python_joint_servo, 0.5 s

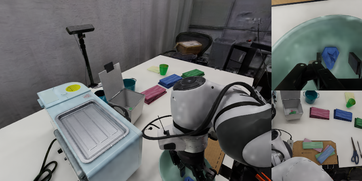R joints 29 17 9 -135 9 141 -52, 347 306 40, -24 0 -97, -96 14 24, 53. Camera 347 580 523, 55 -63 -55, -76 -65 0
arm.servo_j([0.502, 0.296, 0.162, -2.348, 0.160, 2.454, -0.900])
arm.gripper.move(0.053)

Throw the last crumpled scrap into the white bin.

arm.servo_j([0.490, 0.322, 0.173, -2.353, 0.191, 2.505, -0.935])
arm.gripper.move(0.054)
